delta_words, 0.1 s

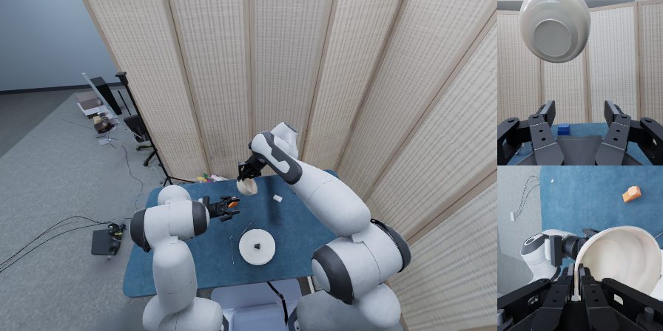R -53 694 609, -61 79 -7, 78 62 10, 4. L -82 865 574, 97 -23 7, 8 3 -100, 59. Camera 1136, -2 71 71, 100 3 0

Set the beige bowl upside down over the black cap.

R right 0 close 4 L left 8 up 17 away 14 tipaway 1 tipright 10
